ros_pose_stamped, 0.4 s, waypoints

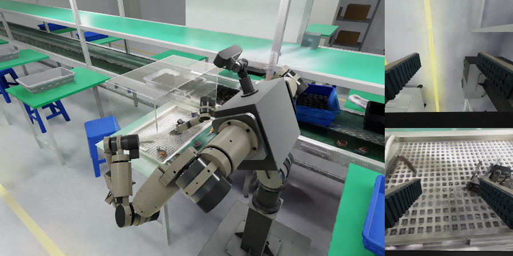R 535 -89 87, 76 -6 -64, -8 -100 1, 74. L 371 455 91, -2 1 -100, 1 -100 -1, 75. Camera -255 806 923, 48 -67 -56, -81 -59 0
right_pose: {position: {x: 0.5345, y: -0.0894, z: 0.0868}, orientation: {x: 0.906, y: -0.033, z: 0.422, w: 0.019}}
right_gripper: {position: 0.0736}
left_pose: {position: {x: 0.3706, y: 0.4548, z: 0.0910}, orientation: {x: -1.000, y: -0.007, z: 0.012, w: 0.003}}
left_gripper: {position: 0.0754}

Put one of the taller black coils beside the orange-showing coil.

right_pose: {position: {x: 0.5395, y: -0.1503, z: 0.1007}, orientation: {x: 0.893, y: -0.159, z: 0.414, w: 0.075}}
right_gripper: {position: 0.0733}
